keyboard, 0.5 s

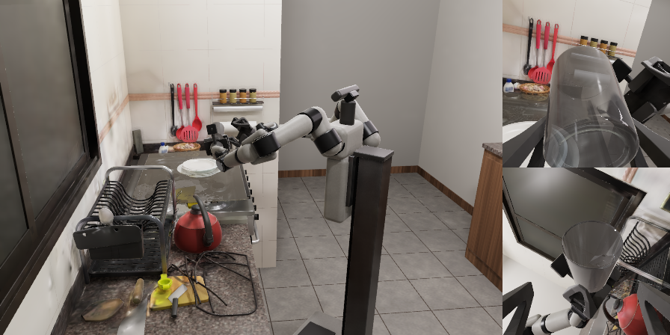R -97 572 2067, -74 -27 -62, -44 88 15, 88. L -152 577 1969, -2 -16 99, 98 -20 -1, 60. Base. Camera 870, 0 34 94, 100 0 0

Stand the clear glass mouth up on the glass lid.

R> a11 f2 s12 z2 L> x14 B 0 0 -0.1
